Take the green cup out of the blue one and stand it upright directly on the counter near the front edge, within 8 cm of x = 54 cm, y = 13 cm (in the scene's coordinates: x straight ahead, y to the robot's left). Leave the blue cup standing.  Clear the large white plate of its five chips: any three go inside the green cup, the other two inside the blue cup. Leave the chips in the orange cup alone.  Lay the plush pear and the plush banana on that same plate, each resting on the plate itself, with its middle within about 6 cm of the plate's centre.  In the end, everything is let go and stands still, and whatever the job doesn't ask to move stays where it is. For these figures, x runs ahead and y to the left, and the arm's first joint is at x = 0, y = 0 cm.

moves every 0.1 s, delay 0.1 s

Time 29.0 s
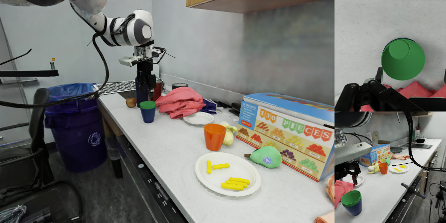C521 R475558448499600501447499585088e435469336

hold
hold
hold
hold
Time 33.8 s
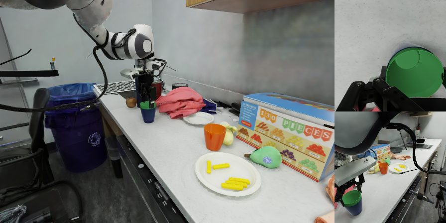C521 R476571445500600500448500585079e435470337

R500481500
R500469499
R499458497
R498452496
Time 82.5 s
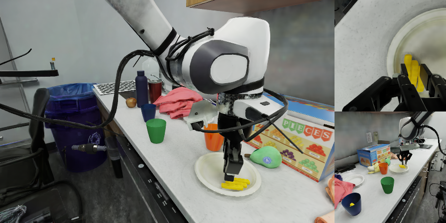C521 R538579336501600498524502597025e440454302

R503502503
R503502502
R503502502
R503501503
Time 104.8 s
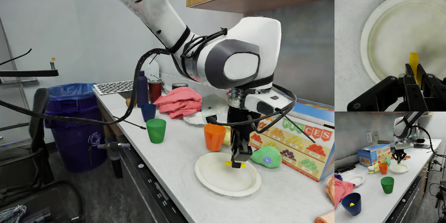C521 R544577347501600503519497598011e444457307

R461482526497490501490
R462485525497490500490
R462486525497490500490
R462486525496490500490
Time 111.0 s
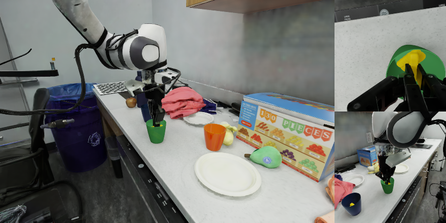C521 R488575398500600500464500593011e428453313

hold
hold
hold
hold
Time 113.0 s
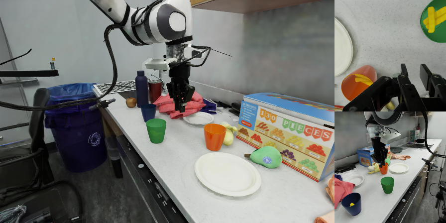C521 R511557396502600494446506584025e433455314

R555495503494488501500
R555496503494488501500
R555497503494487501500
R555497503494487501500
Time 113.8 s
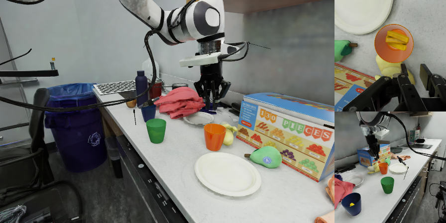C521 R541555395505599485429514569025e449469325

R529503503496493501500
R523504502497494501500
R518506501497495501500
R515507500497496501500
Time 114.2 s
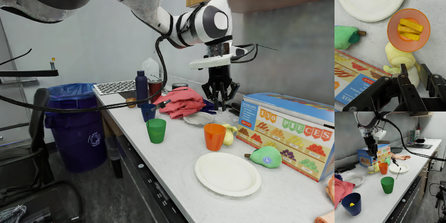C521 R548557396507598483425516565025e454475328

R512507499498496501500
R512507499498497501500
R511506499498497501500
R512506499498497501500
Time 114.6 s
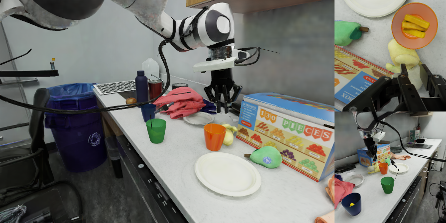C521 R551560396507598482424517562025e456479330

R510504499498497501500
R508503499498497501500
R506501498
R505499498
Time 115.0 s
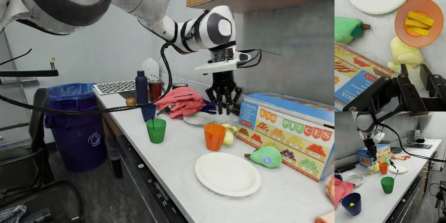C521 R553561396508598482423518561025e457480331

R504499498
R504499498
R503500498
R503500499
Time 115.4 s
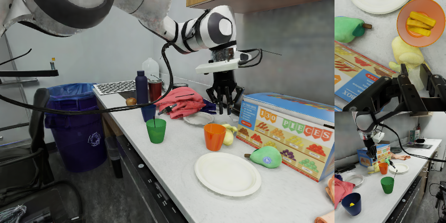C521 R554561396508598481422518560025e457481331

hold
hold
R499500501
R498500501
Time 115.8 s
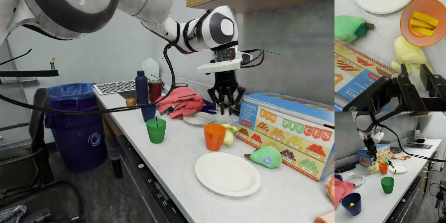C521 R555561396507598480422518560025e458483331

R498500501
hold
hold
hold
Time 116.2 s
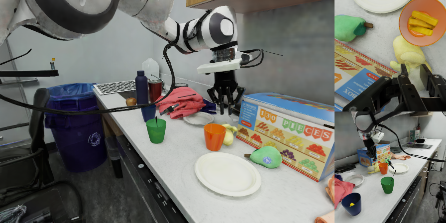C521 R554561396507598481422518559025e458483331

hold
R499504499501500500540
R500508498501499499540
R500512497502499499540
R500516497502498499540
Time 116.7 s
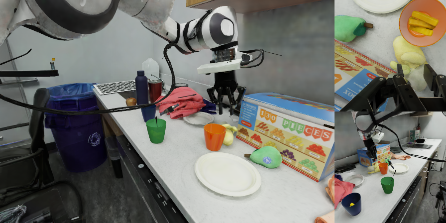C521 R554561396507598481422517560036e458483331

R500517497502497499540
R499517497503497498535
R499518496503496498526
R499519495503496498518
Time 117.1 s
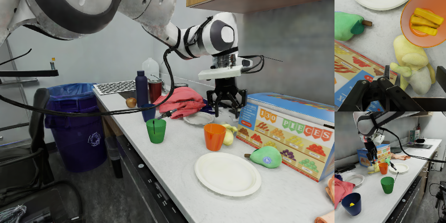C521 R555567396508598482421517558074e459483331

R498524493503496498510
R498526492504496498500
R497526491503496498500
R496520491503496498500
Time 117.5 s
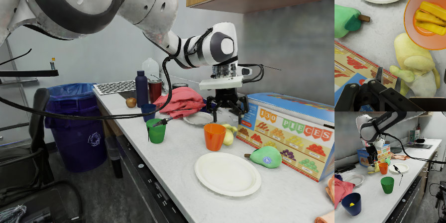C521 R557574395510598485419517556088e459483330

R496516492502497498500
R496512493
R496509494
R496508494
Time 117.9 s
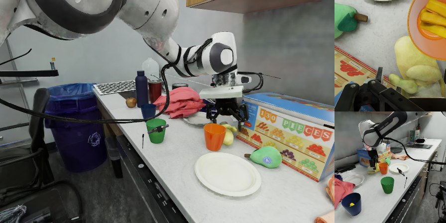C521 R557580394512598486418518555088e460483330

R497508495
R498508495
R499509495
R499508495
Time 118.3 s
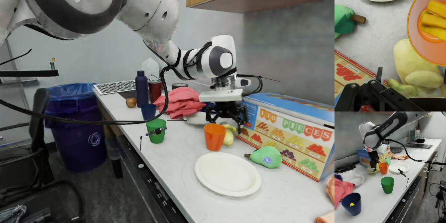C521 R557583394512598486418518554088e460483330

R499506496
R499504497
R499503497
R500503498
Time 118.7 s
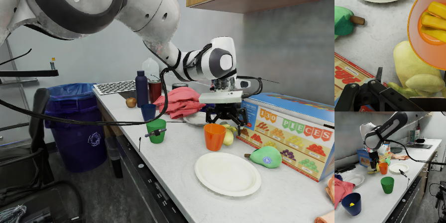C521 R557584393512598486418518554088e460483330

R499502497
R499500497
R498498497
R498496497
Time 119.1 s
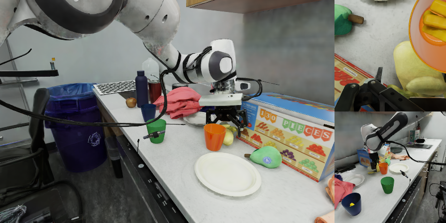C521 R557585393513598487418518554088e460482330

R498495498
R499496498
R499498499
hold
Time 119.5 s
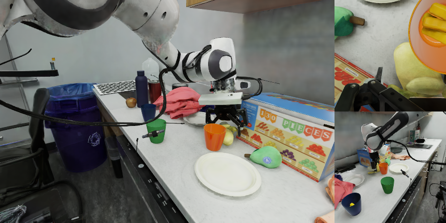C521 R557584393513598487418518554088e459481329

hold
hold
hold
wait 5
R501501501500500500460
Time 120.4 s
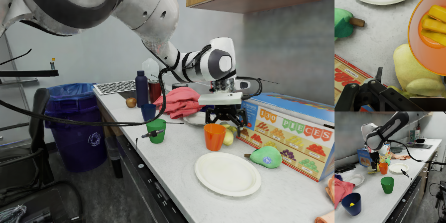C521 R556584392513598487418518554088e459481329

R501500501500500500460
R501500501500500500460
R501500501500500500460
R501500501500500500460
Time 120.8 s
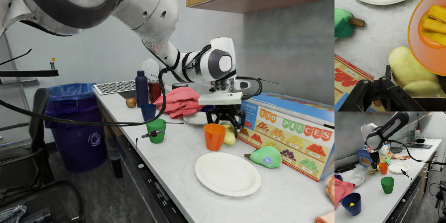C521 R556584392513598487418518554067e459481329

R501500501500500500460
R501500501500500500460
R501499501500500500460
R501494502
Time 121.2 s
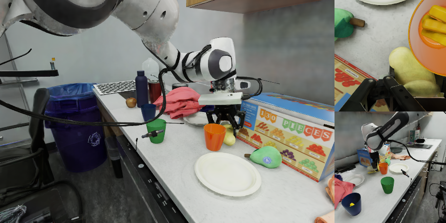C521 R556584392513598487418518554058e459481329

R501488504
R501471507
R500457508
R493440504
R487429499
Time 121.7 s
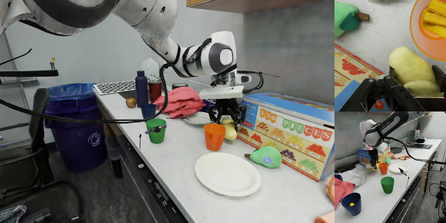C521 R558577394514598488418518554057e458480329

R476440486500504502490
R468456474500508502490
R465474468500510503490
R461489463500517503490
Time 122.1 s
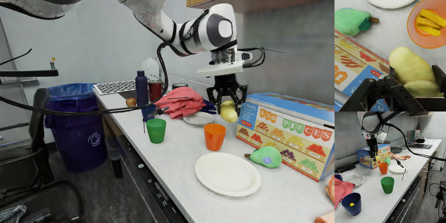C521 R555560393514598488419519556057e454473326

R459496461501523503490
R459499459502527503490
R460499458503529502490
R464500456503530501490
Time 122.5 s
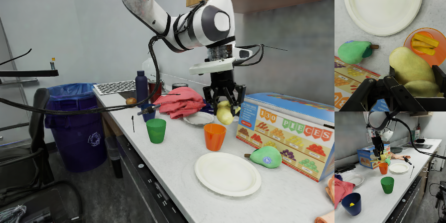C521 R548558383510598484431518570057e448466321

R467501456504530501490
R471503457504530501490
R474504457504530500490
R477506458504530500490
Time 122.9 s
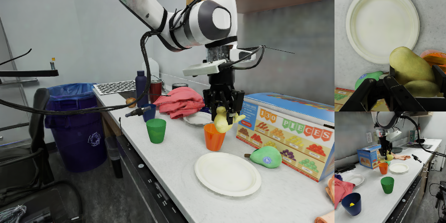C521 R542558372506598483450518585057e444460315

R479507458504530500490
R481508459505530499490
R484509460505530499490
R485512461505531499490
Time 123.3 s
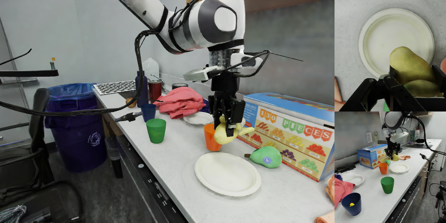C521 R539561357501599483480517596057e440456310

R485514461505531499490
R486519464504531499490
R486523467504530499490
R487527476504529499490
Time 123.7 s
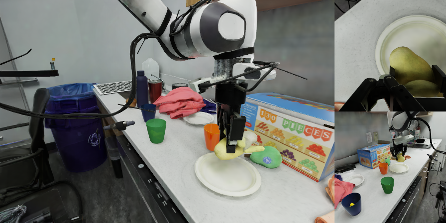C521 R538566345498599484508516598057e439455306

R488528483504526499490
R489526489504523499490
R491524495503516500490
R494521499503511500490
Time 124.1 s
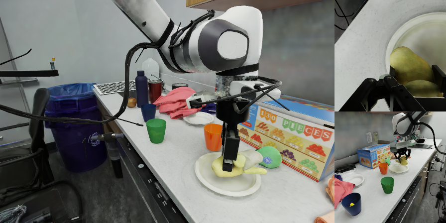C521 R536573339497599486529514595056e439454305

R496519501502508500490
R497517502502507500490
R497515502502506500490
R497514502502505500490
